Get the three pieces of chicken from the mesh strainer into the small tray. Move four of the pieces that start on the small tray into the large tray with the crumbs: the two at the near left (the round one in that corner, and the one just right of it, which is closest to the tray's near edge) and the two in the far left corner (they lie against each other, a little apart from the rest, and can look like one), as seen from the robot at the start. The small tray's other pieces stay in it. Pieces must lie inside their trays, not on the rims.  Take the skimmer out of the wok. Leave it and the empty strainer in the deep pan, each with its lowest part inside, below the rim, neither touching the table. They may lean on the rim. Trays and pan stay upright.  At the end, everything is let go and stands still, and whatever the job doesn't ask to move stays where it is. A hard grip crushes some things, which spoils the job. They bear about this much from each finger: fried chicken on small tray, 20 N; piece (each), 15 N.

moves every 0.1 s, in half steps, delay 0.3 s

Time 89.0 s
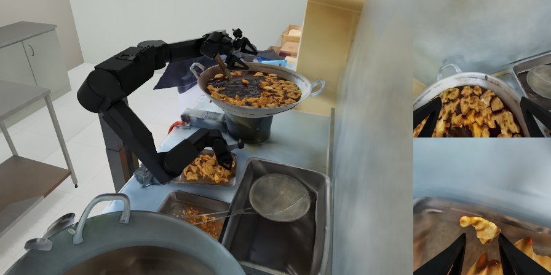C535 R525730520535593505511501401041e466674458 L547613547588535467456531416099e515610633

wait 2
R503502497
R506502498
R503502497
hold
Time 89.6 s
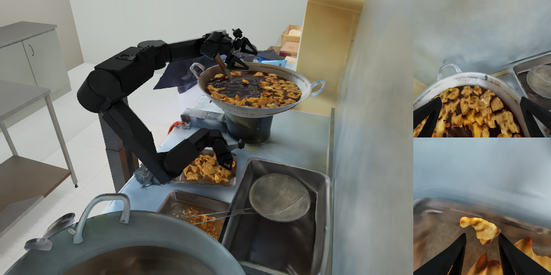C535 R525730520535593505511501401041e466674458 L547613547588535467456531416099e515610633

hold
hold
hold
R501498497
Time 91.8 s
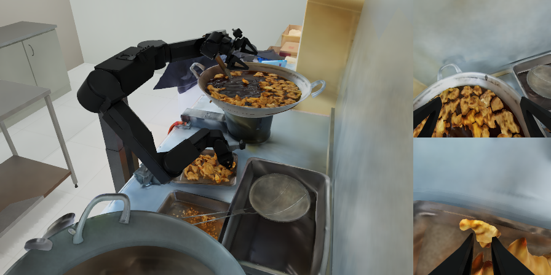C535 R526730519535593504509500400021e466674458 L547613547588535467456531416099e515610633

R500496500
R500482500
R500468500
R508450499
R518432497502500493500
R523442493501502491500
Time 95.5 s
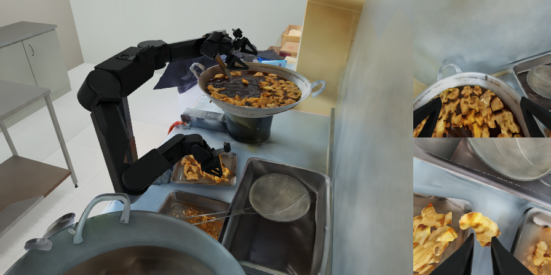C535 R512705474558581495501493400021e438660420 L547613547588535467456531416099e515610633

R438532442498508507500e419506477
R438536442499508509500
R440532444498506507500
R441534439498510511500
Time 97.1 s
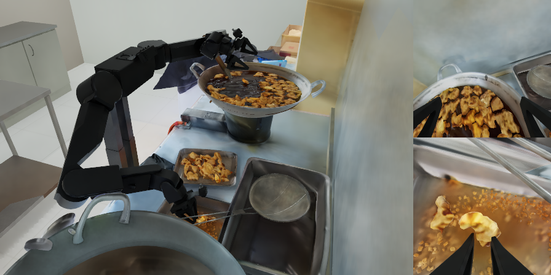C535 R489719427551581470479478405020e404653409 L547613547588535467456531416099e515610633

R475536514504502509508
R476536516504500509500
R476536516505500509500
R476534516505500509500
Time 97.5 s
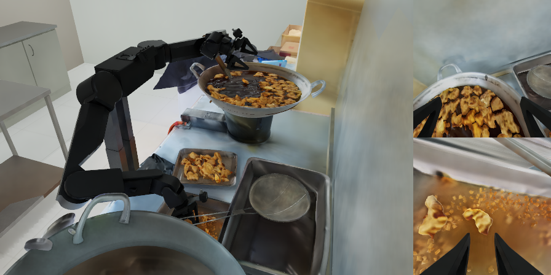C535 R489722426550581469478478405031e404655410 L547613547588535467456531416099e515610633

R479512512503500507500
R488484509
R498454505
R503432503
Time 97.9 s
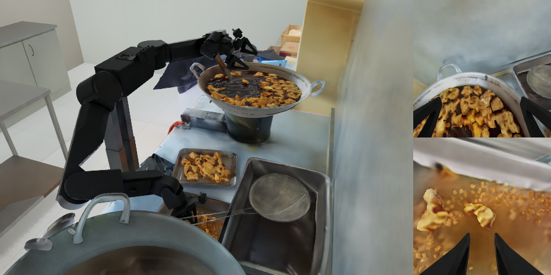C535 R486725428546583470478478405031e403655410 L547613547588535467456531416099e515610633

R506442493
R518454487496498491500
R520468490497500493500
R515472490498500494500
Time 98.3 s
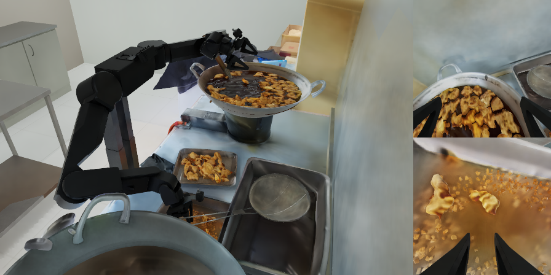C535 R483721430544586472479480404031e402654409 L547613547588535467456531416099e515610633

R516472492497500493500
R515472490497500493500
R512478491
R505486492
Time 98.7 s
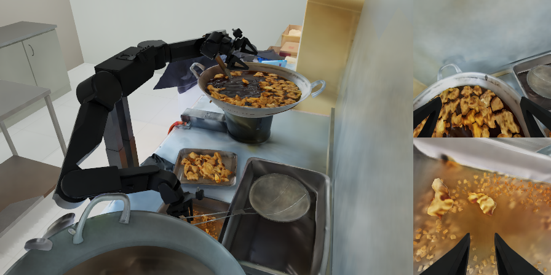C535 R484721430544585472479480404031e402653409 L547613547588535467456531416099e515610633

R503494497
hold
hold
hold
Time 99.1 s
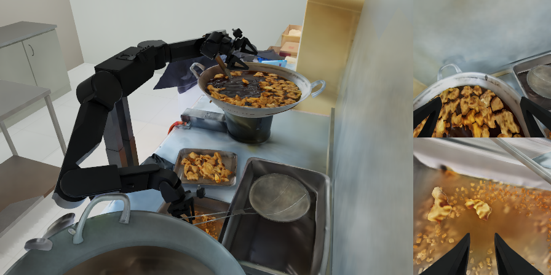C535 R485718428546584471478479405031e402651408 L547613547588535467456531416099e515610633

R501480519498492501500
R499460537499484503500
R500460562501474504500
R496478574502472506500
R492492569503476507500
R496496574503476507500
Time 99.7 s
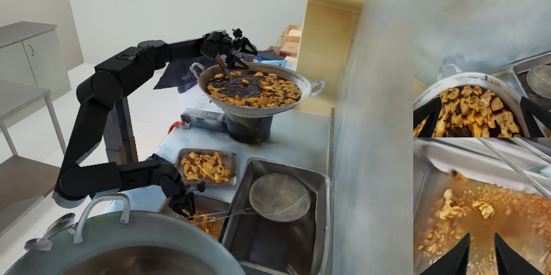C535 R486711434548584475487478403031e403650408 L547613547588535467456531416099e515610633

R499494582503472507500
R503498587507472506500
R500498585505474507500
R500498584503472507500
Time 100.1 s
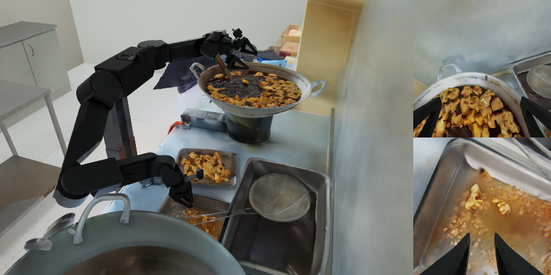C535 R484709447546587484506479402031e406650408 L547613547588535467456531416099e515610633

R500498585505472507500e531530514
R499498582505474507500e532532516
R496502585505474509500
R494504579503474507500
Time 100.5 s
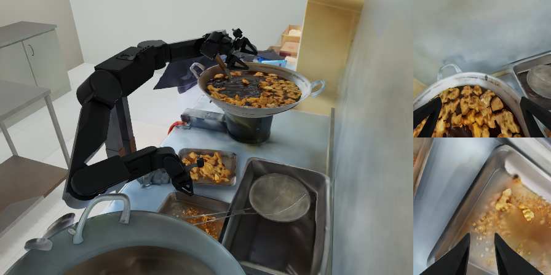C535 R483708460544590491523480405031e411652409 L547613547588535467456531416099e515610633

R499500582503472507523
R499498582503472507523
R501500577504474505514
R497502578503472507500
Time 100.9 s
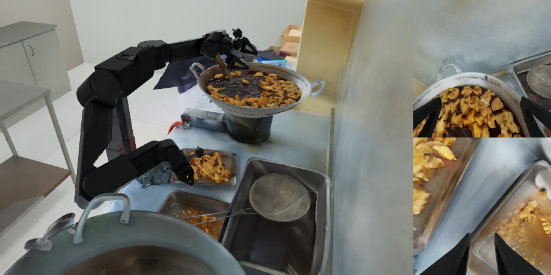C535 R483708472539592499539482410040e418656412 L547613547588535467456531416099e515610633

R496502579502472510500
R500500575502474506500e567504524
R497502576503474507500e570498527
R493504573500470511500
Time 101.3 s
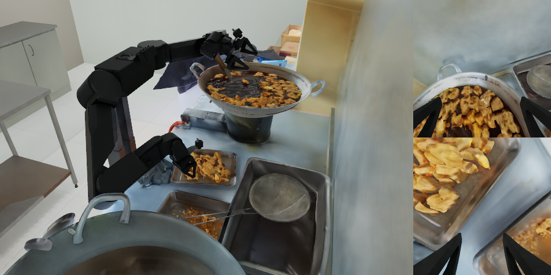C535 R482708486534594506555485418053e427659415 L547613547588535467456531416099e515610633

R497502572501474508500
R499506571500474506500
R497510572499472509500e578490541
R500510562499478509500e577480539
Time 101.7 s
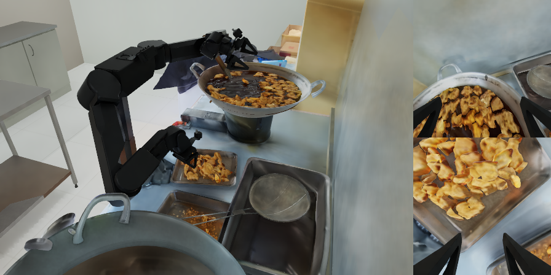C535 R481707500528595513570489429053e440659421 L547613547588535467456531416099e515610633

R506506562496476506500
R498512569497474510500
R499512565499476509500
R501512564497476508500e573476556
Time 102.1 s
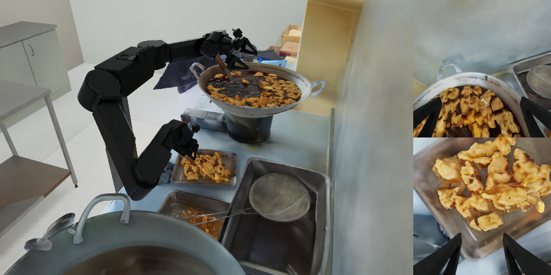C535 R480707511521596517581492442053e452657428 L547613547588535467456531416099e515610633

R503516563495474508500e579464562
R507512559493476505500
R504522556498482505500
R500534545496484506500
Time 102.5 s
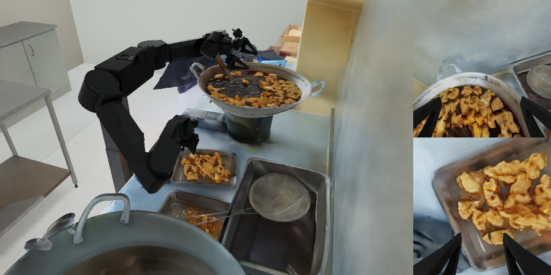C535 R479708525511598518592497460053e464656437 L547613547588535467456531416099e515610633

R504536539494486507500e546484553
R501528542498486505500e546476553
R507516519494492500500
R508518510
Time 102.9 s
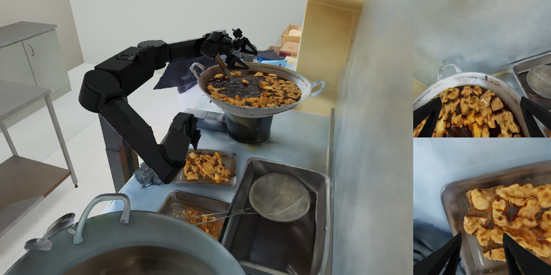C535 R479712533505598519595501469053e471653445 L547613547588535467456531416099e515610633

R502524510
R501528513e515496522
R495528515500498504500e515496522
R499524509496496501500
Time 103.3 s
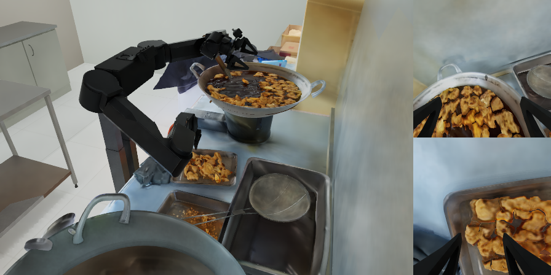C535 R480714535506598517596499472053e476651450 L547613547588535467456531416099e515610633

R507518508
R504520509
R500516511
R497512510
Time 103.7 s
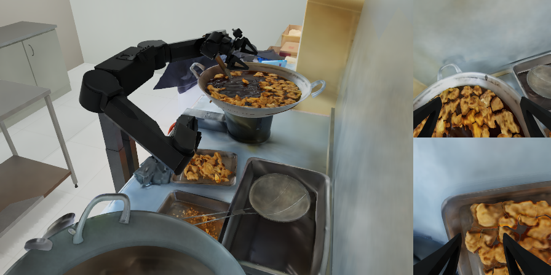C535 R480718536504598517596501473053e477650452 L547613547588535467456531416099e515610633

R495510508
R495510508
R495510508
R495510508
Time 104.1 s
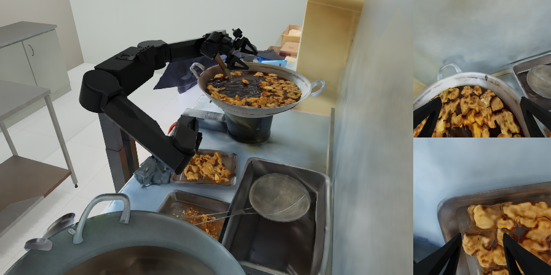C535 R481719536505599517596500473053e477650453 L547613547588535467456531416099e515610633

R495508508
R495506504
R497504503
R496504501
R496504501
R496502501
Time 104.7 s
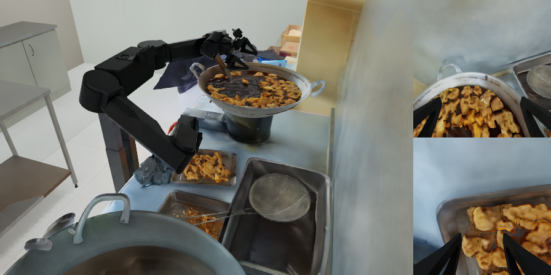C535 R481719537505599516596500473053e478651454 L547613547588535467456531416099e515610633

R496502501
R496502501
R496502501
R496502501
R496502501
R496502501
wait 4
R501516508
R503528514
R501528513
R501522504
R504520500
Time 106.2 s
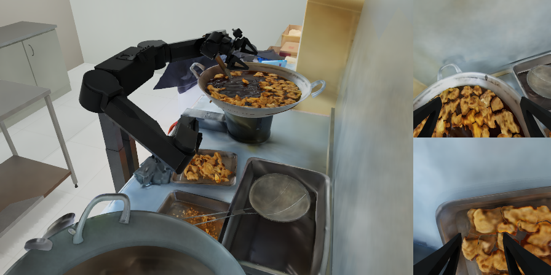C535 R481722539505598517596500473053e478652455 L547613547588535467456531416099e515610633

R504522499
R501520502
R502512499
R502512499
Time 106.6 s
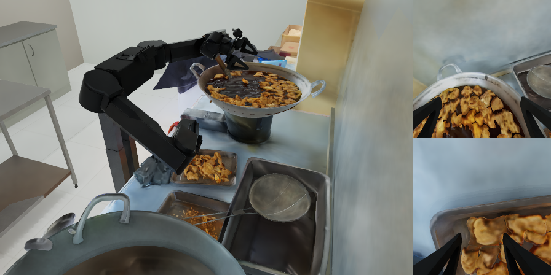C535 R481726540505598517596500473053e478654457 L547613547588535467456531416099e515610633

R502514499
R500518500
R498512501
R500504500
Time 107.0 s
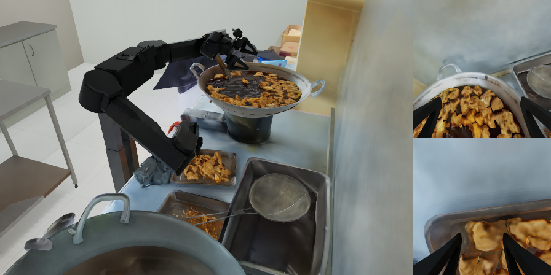C535 R481729540505598517596500473053e477656458 L547613547588535467456531416099e515610633

hold
hold
R502500499500498500486
R502500499500498500486
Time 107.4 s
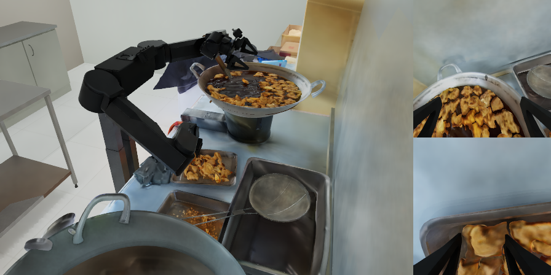C535 R481730540504599517596500473053e477657458 L547613547588535467456531416099e515610633

R504500499500500500491
hold
hold
hold
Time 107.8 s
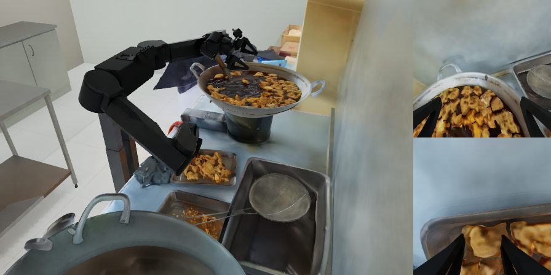C535 R481730540504599517597500474044e477657458 L547613547588535467456531416099e515610633

R502498499500500500506
hold
R501496497
R501494497
R502480499
R502468499
R502454499
R504440500
R512450498
R517466494500498494500
R512482491
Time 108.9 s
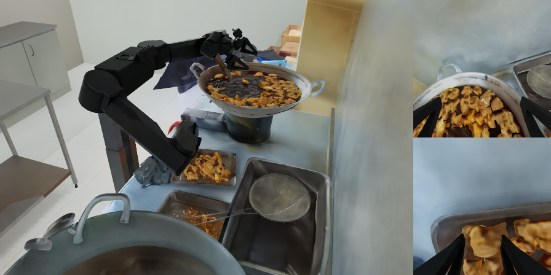C535 R479726541501599517596503474044e477656458 L547613547588535467456531416099e515610633

R512484491
R512484491
R512484491
R511488494
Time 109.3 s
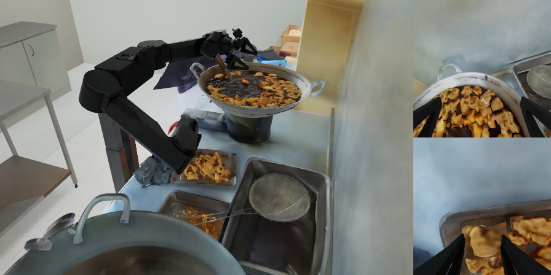C535 R479724541502598517597502474044e478654457 L547613547588535467456531416099e515610633

R505494496
R503498497
R503498497
R503498497
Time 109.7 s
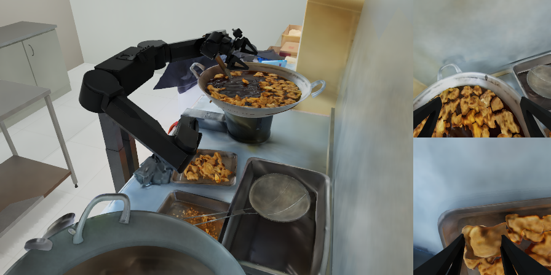C535 R480722540504599517597501475044e479653457 L547613547588535467456531416099e515610633

hold
hold
hold
hold
hold
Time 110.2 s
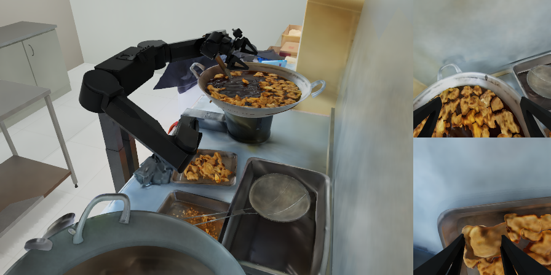C535 R481721540504599517597500475044e478651455 L547613547588535467456531416099e515610633

R500482472499496496500
R498462445497490493500
R502458426498486490500
R499466430499482492500
R495474431500480494500
R498484456500488496500
R500490449500488496500
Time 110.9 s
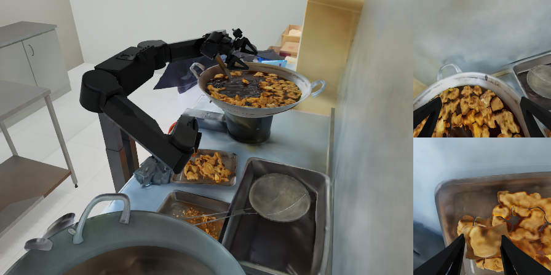C535 R481714528507598516599496483044e475644446 L547613547588535467456531416099e515610633

R494494445501478497500
R499492419499480496500
R507496440498490494500e464478456
R503500445499488498500e464484460
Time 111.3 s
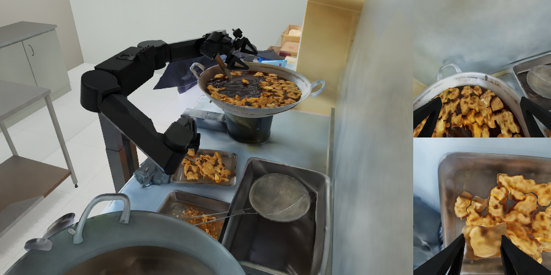C535 R480711516507598519600493499044e469635435 L547613547588535467456531416099e515610633

R496502444503478501500
R506500421501480497500
R518500435496492495500
R511506438496492500500
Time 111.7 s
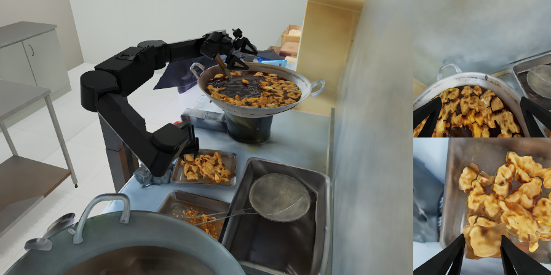C535 R478709508504597522599493512044e463630428 L547613547588535467456531416099e515610633

R500508438499480503500
R508504414496482501500
R514504430496494501500
R512506440497492503500e474494482
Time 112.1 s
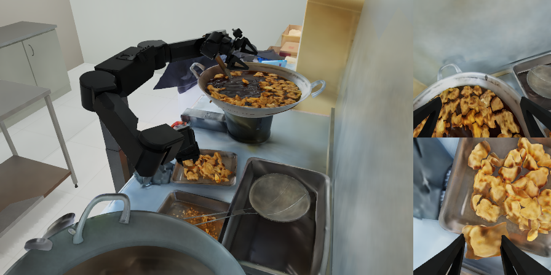C535 R478709496502597524596492526044e456624422 L547613547588535467456531416099e515610633

R505506434496482506500e475496484
R512504419495486504500
R512506440496494501500
R513502444496492501500
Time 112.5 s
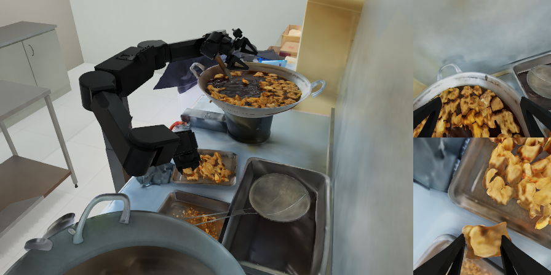C535 R478708483496597522592495538043e451621417 L547613547588535467456531416099e515610633

R509502434496482506500
R511504417492486507500
R514502441493494503500
R508512448495492504500
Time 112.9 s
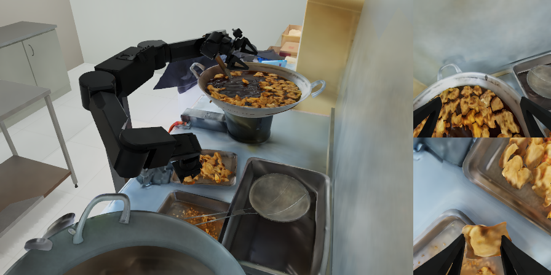C535 R477709471490597520587499550043e447619415 L547613547588535467456531416099e515610633

R503524439494484507500
R500532427493486509500
R494526449492492507500
R493538460492496507500
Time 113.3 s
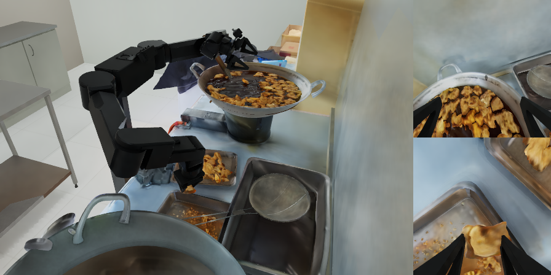C535 R480711460486598515581502558043e445618414 L547613547588535467456531416099e515610633

R498554462494492507500
R493562460492492507500
R492564479494494507500e516544509
R487566494497496508500e512556508
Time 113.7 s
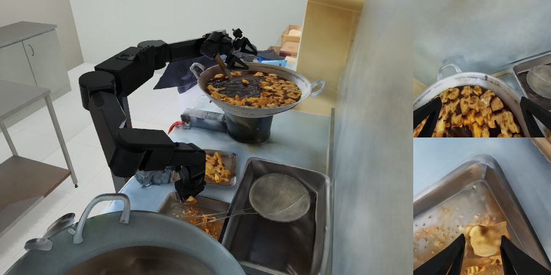C535 R479717450482598510577508563043e446619414 L547613547588535467456531416099e515610633

R480558510502500510500
R476542511502498510514
R485526510500498506512
R486524508500498504507
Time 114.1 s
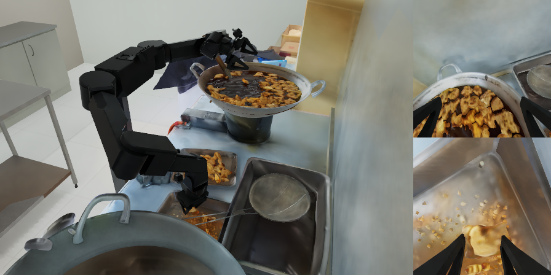C535 R480724446482598506575510565043e447622415 L547613547588535467456531416099e515610633

R485524510502498506500
R482524509500498506500
R488522507
R489498506
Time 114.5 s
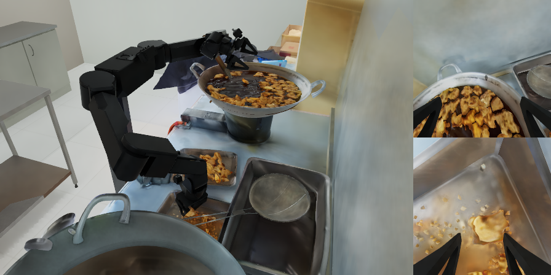C535 R480725446481598507575510565054e448624416 L547613547588535467456531416099e515610633

R496472501
R502448499
R504432500e475464486
R518440491500500494500e478466487
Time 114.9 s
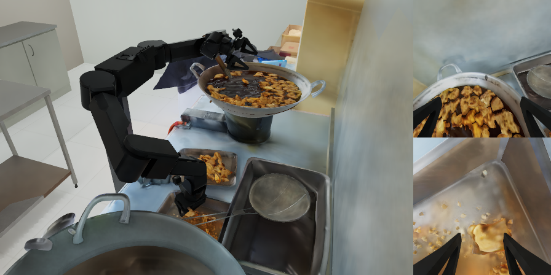C535 R477726447477597506574514566054e448624416 L547613547588535467456531416099e515610633

R522460492501502491500
R517476494500500494500
R514480492500500494500
R514480491498500494500
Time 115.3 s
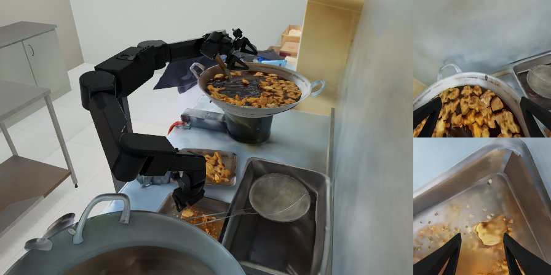C535 R477720448476597507574514566054e446623415 L547613547588535467456531416099e515610633

R514478491498500494500
R512482491
R506490493
R501496497
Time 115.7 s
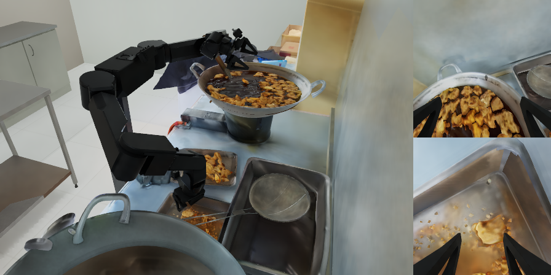C535 R477719448477597507574513566054e446622415 L547613547588535467456531416099e515610633

hold
hold
hold
hold
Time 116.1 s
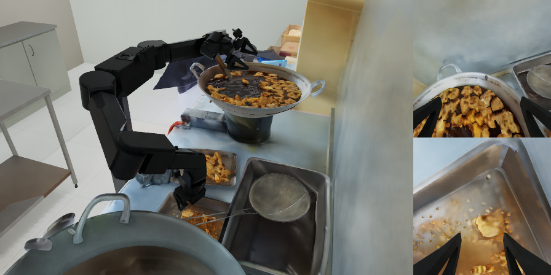C535 R478718447478597507574512566054e446621414 L547613547588535467456531416099e515610633

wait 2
R499480515498498501508
R498460533498496501508
R504460562501490497505
R504476578502486495500
R498490584503484497500e538504522
R490500592504484499500e547506527
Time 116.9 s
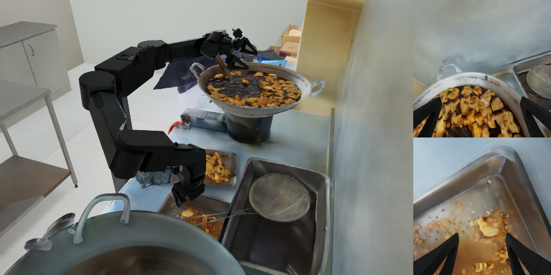C535 R478711452479598503573513566060e447620415 L547613547588535467456531416099e515610633

R481508580498484501500
R493500582501484497500
R491504589504484499500e559500542
R483512590503484501500e567494552
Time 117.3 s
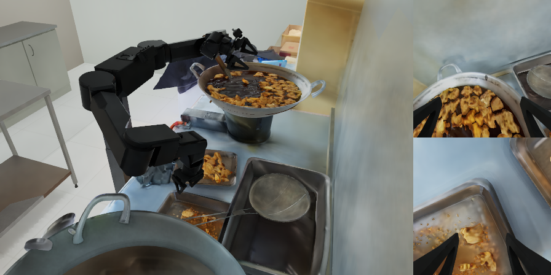C535 R478708466483599501569511572060e454620419 L547613547588535467456531416099e515610633

R480510578496482501500
R493498578498486494500
R494498579498486494500
R487500580499484496500
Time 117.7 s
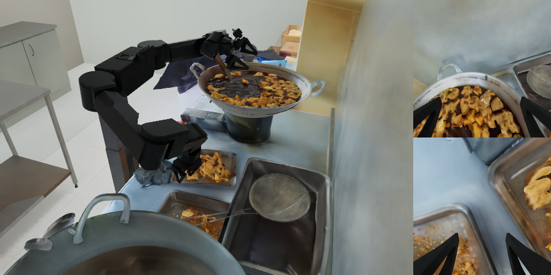C535 R475709480483599501563510577060e462620426 L547613547588535467456531416099e515610633

R489502579499484496495
R489502579499486496495
R491504578498486494500
R489504579498486494500
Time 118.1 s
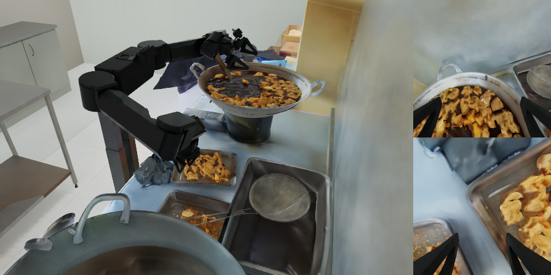C535 R474709495488599500558507581059e472619437 L547613547588535467456531416099e515610633

R487506580499486496500e541526570
R489508579499486496500e537534569
R489524577502492499500
R482540571503494503500
